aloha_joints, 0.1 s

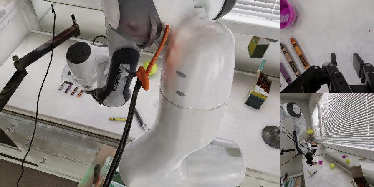R joints 26 15 24 -146 -70 167 -33, 264 398 48, 25 14 -96, -46 -85 -25, 33. Camera -219 -1 846, 56 24 -79, 40 -92 0
[0.452, 0.254, 0.424, -2.545, -1.223, 2.918, -0.580, 0.37]

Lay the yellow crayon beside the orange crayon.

[0.408, 0.143, 0.489, -2.648, -0.892, 2.853, -0.644, 0.38]
